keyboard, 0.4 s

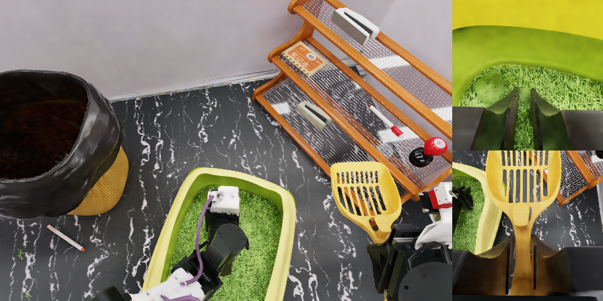R 230 445 64, -1 65 76, 100 0 1, 23. L -7 716 213, 8 34 94, 100 -1 -8, 17. Camera 743, -1 89 45, 100 1 0

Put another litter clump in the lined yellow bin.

R> x23 L> a10 r61 s33 k1 x17
